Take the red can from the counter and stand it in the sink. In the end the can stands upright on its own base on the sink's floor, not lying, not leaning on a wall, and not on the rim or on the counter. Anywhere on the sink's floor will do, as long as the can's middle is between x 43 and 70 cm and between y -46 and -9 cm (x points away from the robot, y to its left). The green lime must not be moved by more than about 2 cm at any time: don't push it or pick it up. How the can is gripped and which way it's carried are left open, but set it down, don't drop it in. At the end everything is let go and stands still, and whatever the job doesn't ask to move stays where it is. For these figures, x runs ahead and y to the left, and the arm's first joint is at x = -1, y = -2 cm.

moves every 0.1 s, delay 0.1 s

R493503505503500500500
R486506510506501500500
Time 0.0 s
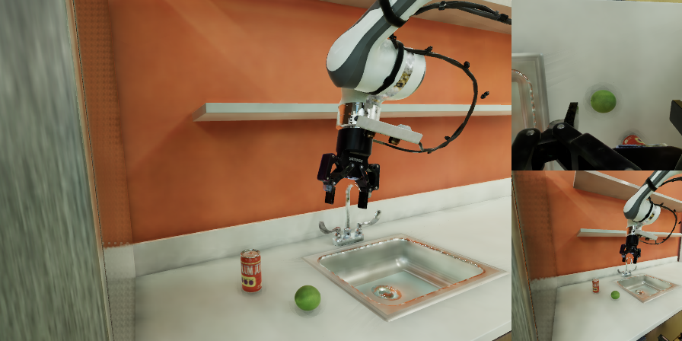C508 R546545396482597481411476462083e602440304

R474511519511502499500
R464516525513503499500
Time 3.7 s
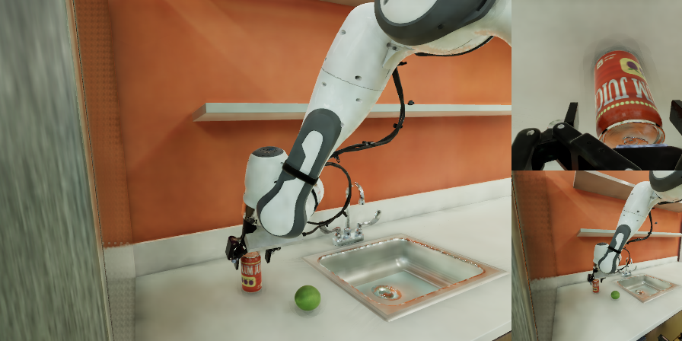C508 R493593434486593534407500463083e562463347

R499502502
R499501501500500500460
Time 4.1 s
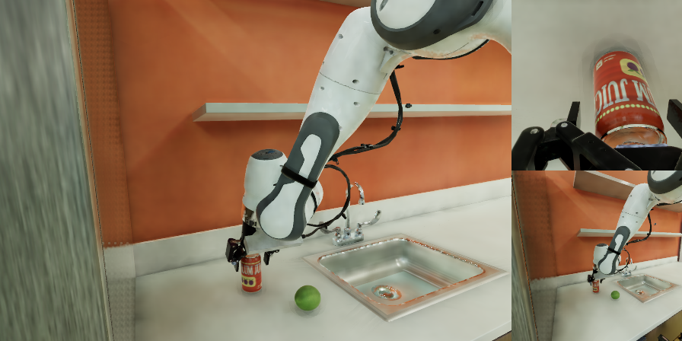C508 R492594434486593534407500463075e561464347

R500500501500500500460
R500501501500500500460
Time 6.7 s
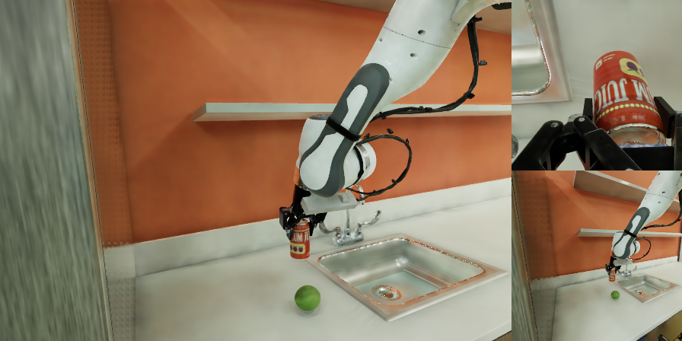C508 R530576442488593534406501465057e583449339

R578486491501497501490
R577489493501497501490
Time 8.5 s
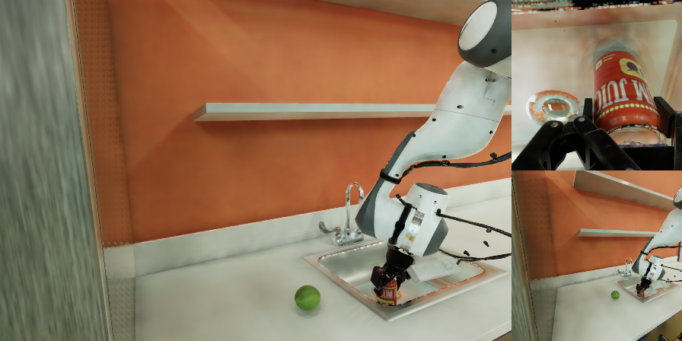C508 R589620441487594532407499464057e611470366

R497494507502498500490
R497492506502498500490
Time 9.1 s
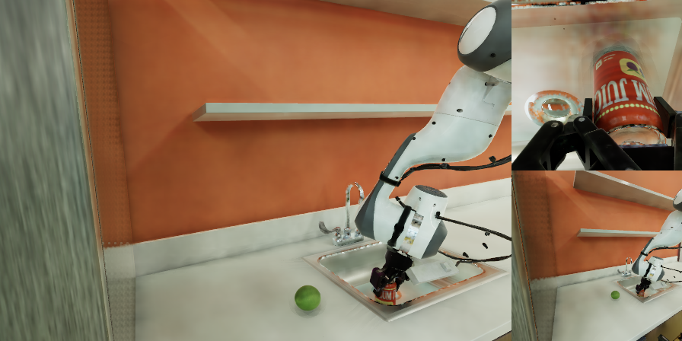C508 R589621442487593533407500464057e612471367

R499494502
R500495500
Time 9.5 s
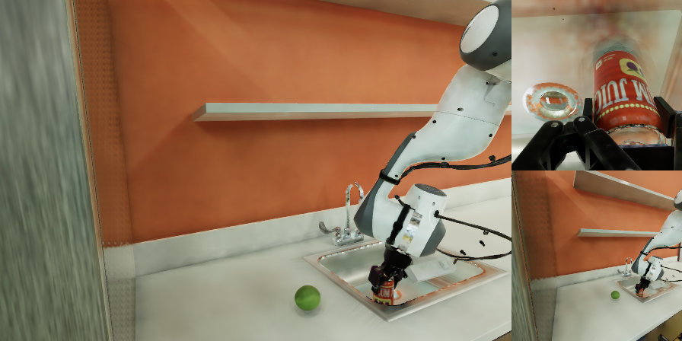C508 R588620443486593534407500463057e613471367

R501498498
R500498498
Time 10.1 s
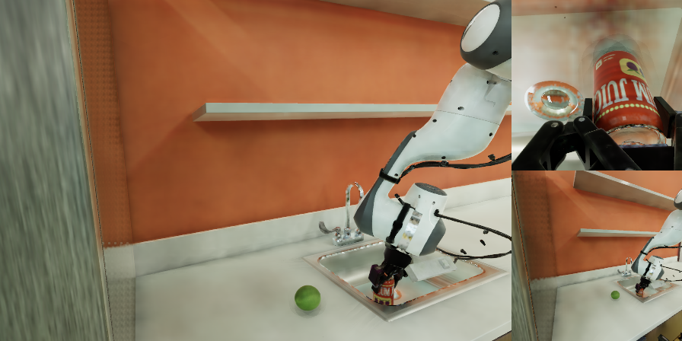C508 R588619443486593535407500463057e613471367

R500500497
R500500498
hold
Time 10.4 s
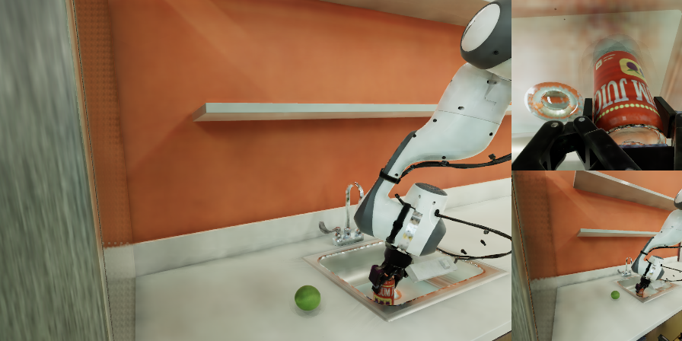C508 R588619443486593534407500463057e613471367

hold
hold
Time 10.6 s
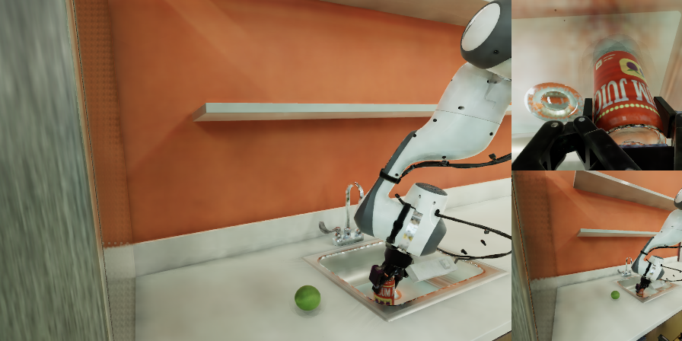C508 R588619442486593534407500463057e613471367

hold
R499503500
R499506500
R499507500
R499510500
R500513501
R500513502
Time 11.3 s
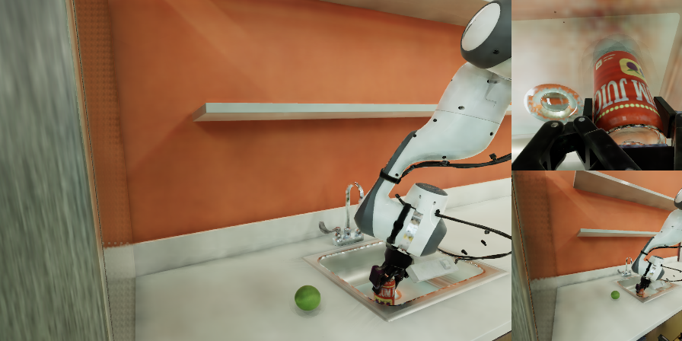C508 R588619442486593534407500463057e613471367

R500515502
R500516504
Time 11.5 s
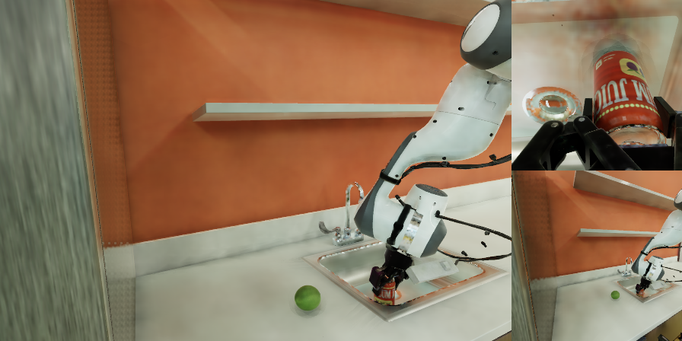C508 R588620441486593534407499463057e613471367

R501515505
R501516506
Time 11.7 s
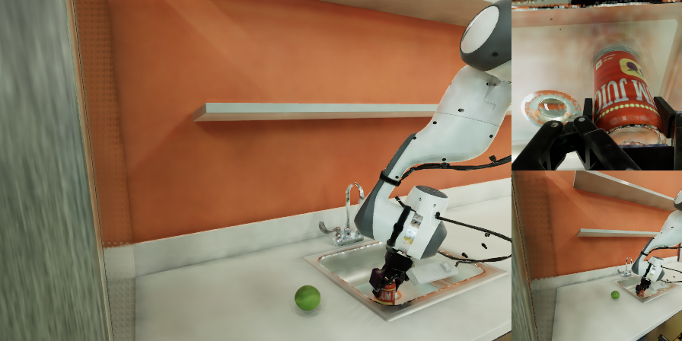C508 R588621441486593533407499463057e613472367

R501517508
R501516509
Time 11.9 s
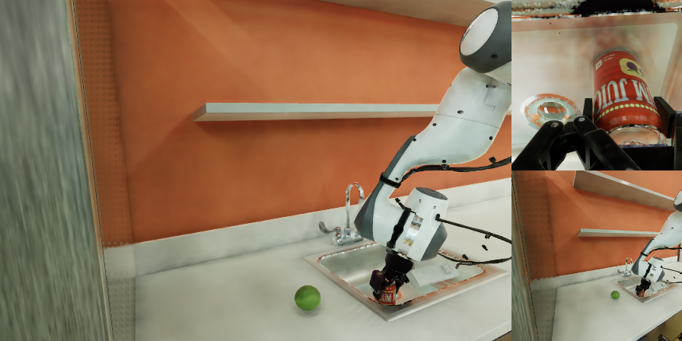C508 R588622440486593533407499463057e613472368

R500500500500500500490
hold
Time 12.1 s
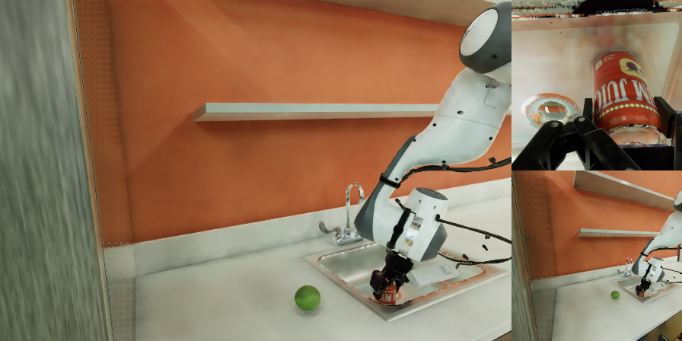C508 R588622440487593533407500463057e613472368

hold
hold
R500500500500500500526
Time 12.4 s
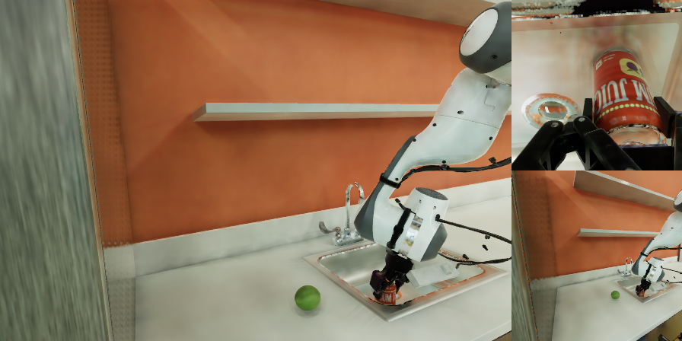C508 R588622440487593533407500463057e613472368

R500500500500500500526
R500500500500500500526
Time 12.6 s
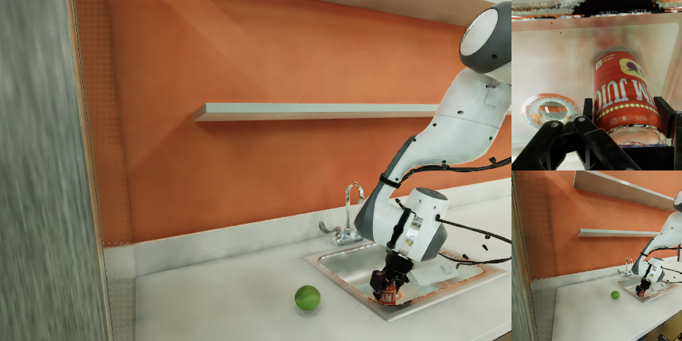C508 R588622440487593533407500463061e613472368

R500501500500500500519
R499503499499500500511
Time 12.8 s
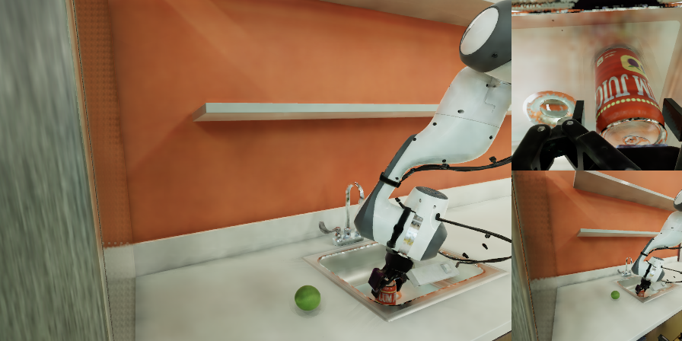C508 R588621441487593534407500463077e613472368

R499504498
R499504499
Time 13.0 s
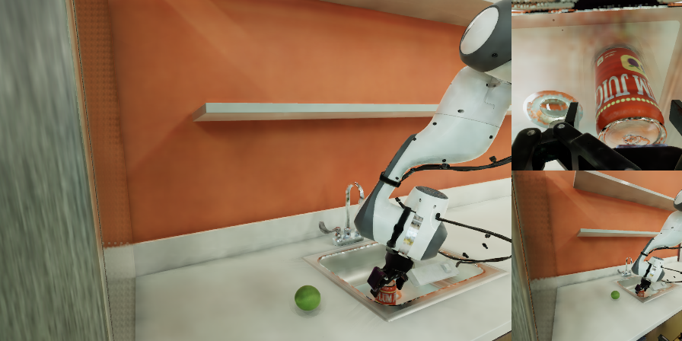C508 R588621441487593534407500463083e613472368

R499503499
R499502500
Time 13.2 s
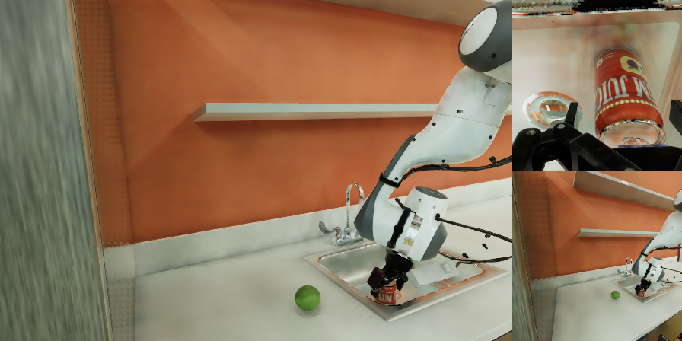C508 R588621440487593534407501463083e612472368

R500502500
hold
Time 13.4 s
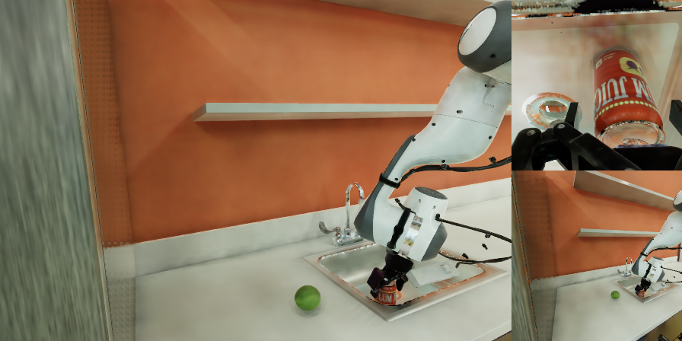C508 R588622440487593533407500463083e612472368

hold
hold
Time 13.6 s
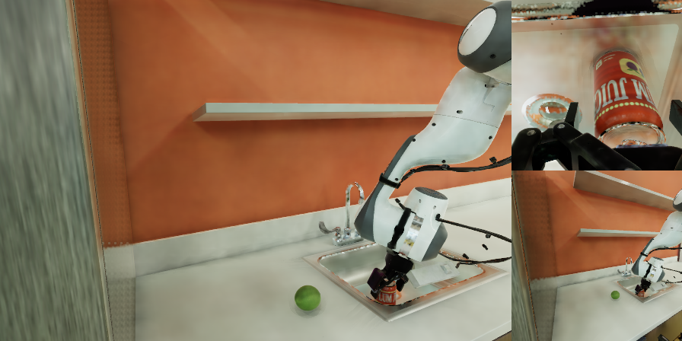C508 R588622440487594533407500463083e612472368

R499490502
R499480502
R500463502
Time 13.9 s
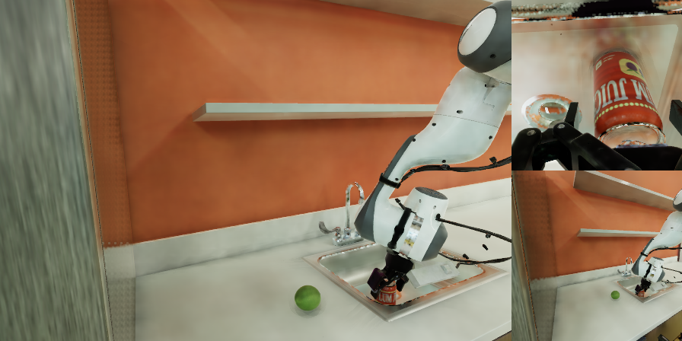C508 R588622440487594533407500463083e612471367

R500448500
R501440497
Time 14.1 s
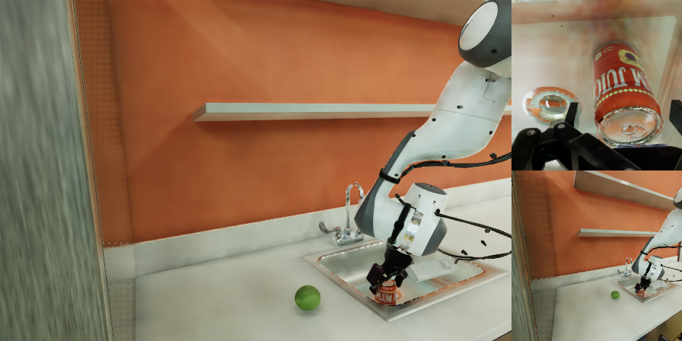C508 R588618442486593533407499463083e611469365

R501436493
R501446491
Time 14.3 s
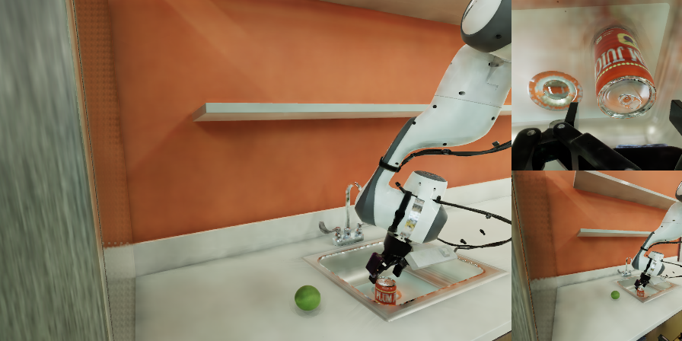C508 R588610443486593533407499463083e608463360

R501457490
R501474490
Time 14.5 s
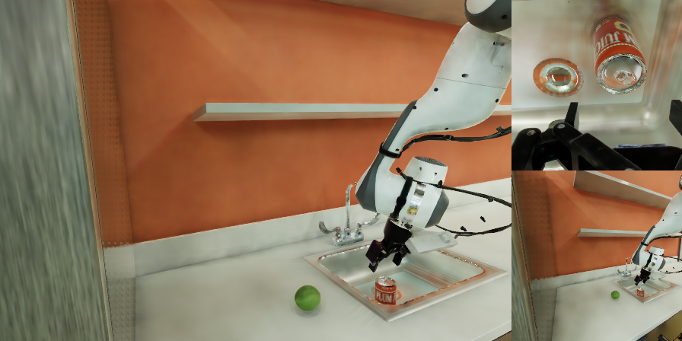C508 R588602443486593533407500462083e605457354

R502488491
R502496493
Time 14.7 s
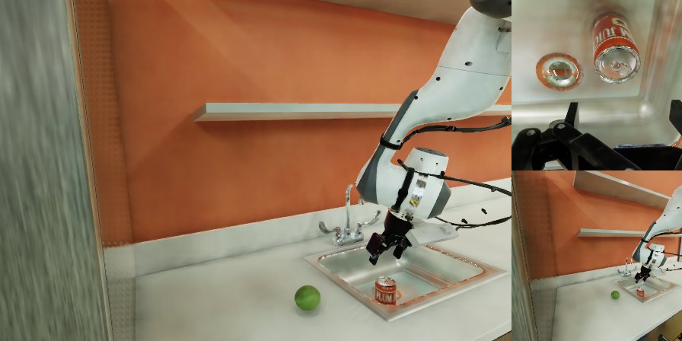C508 R588597442487593533407500463083e603454350

R501500495
R501500497
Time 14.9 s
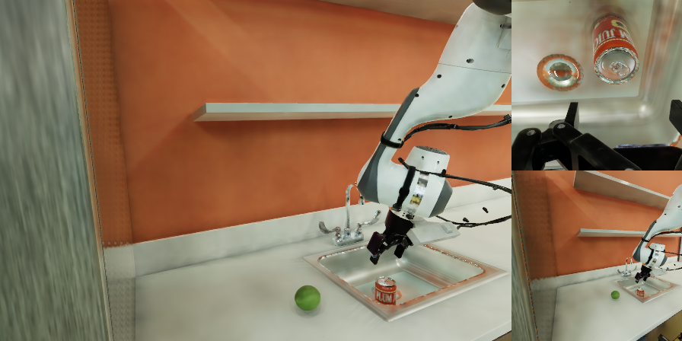C508 R588597441487593533407500463083e603454349

R500499498
R500499498
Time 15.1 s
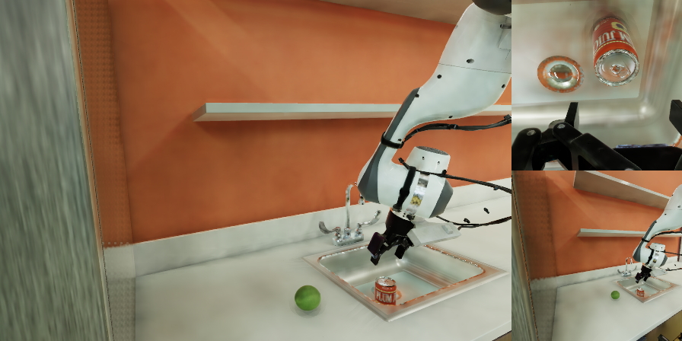C508 R588597441487594533407500463083e603454349

R500498499
hold
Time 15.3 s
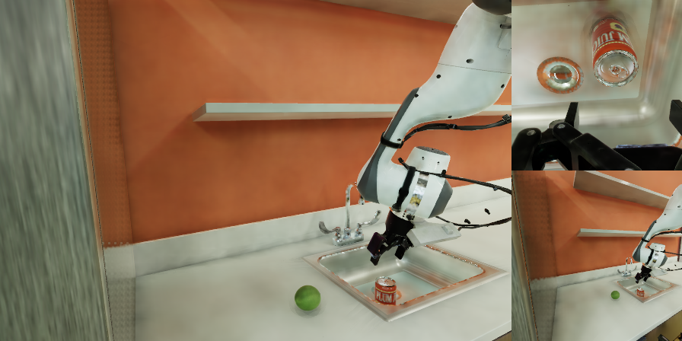C508 R588597441487594533407499464083e602454349

hold
hold
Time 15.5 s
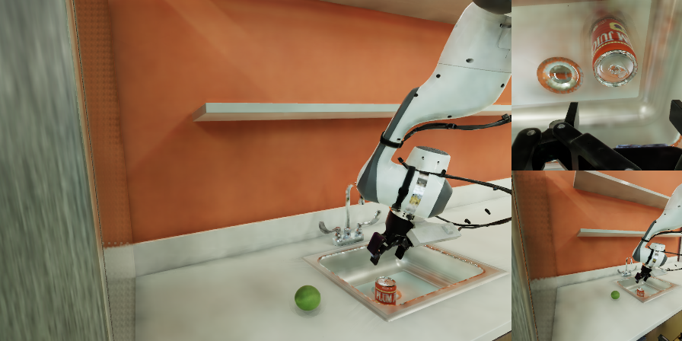C508 R588597440487594533407499464083e602453349

hold
hold
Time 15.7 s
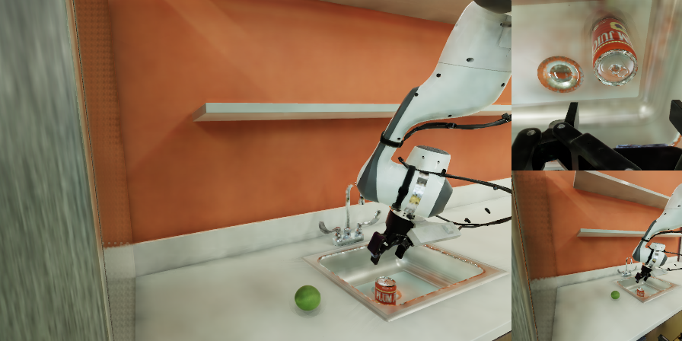C508 R588597440487593533407500464083e602453349

hold
hold
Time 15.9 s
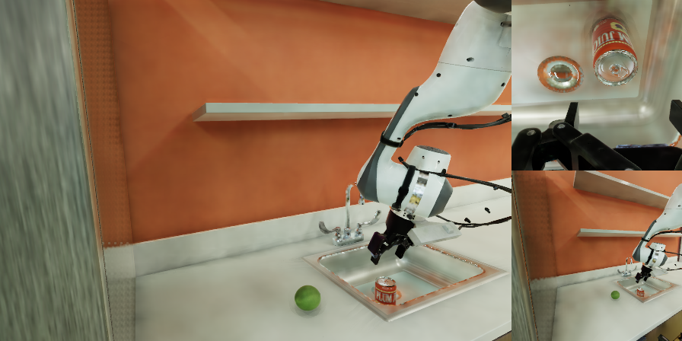C508 R588597440487593533407500463083e602453349

hold
hold
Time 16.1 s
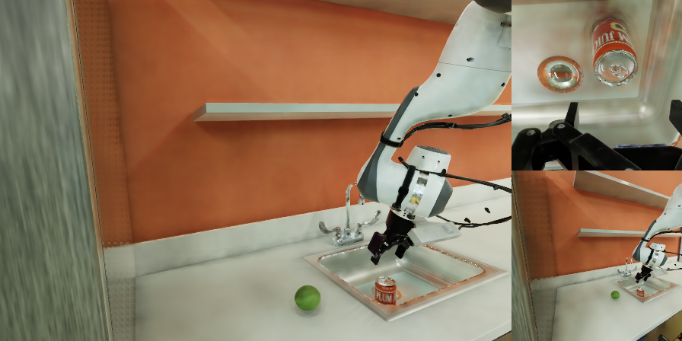C508 R588597440487593533407500463083e602453349

hold
hold
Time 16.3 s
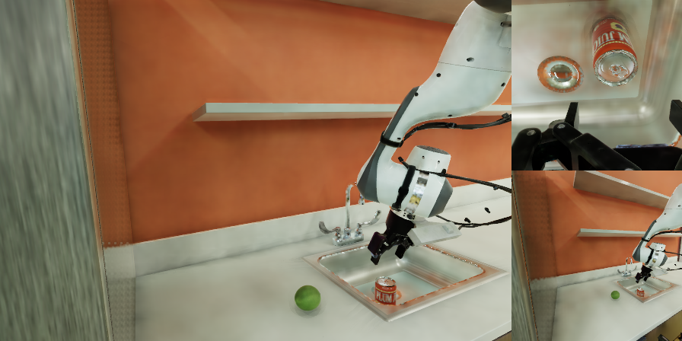C508 R588597440487593533407500463083e602453349

hold
hold
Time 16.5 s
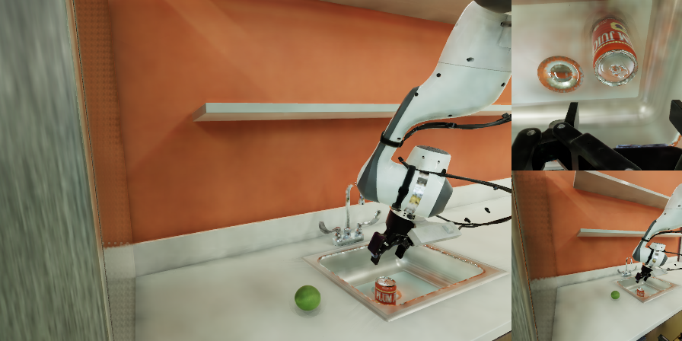C508 R588597440487593533407500463083e602453349

hold
hold
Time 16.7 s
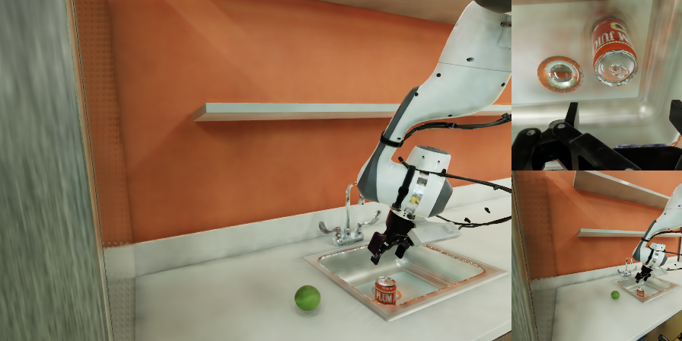C508 R588597440487593533407500463083e602453349

hold
hold
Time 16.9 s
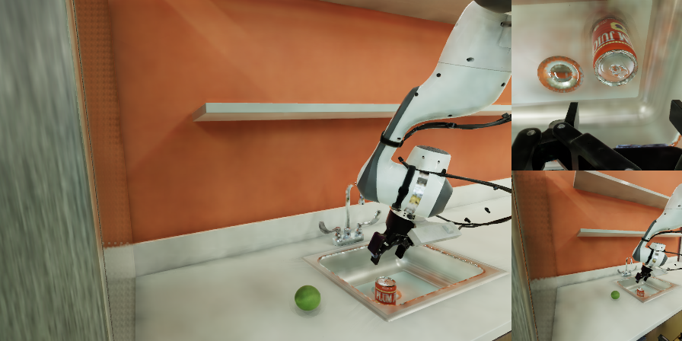C508 R588597440487593533407500463083e602453349

done
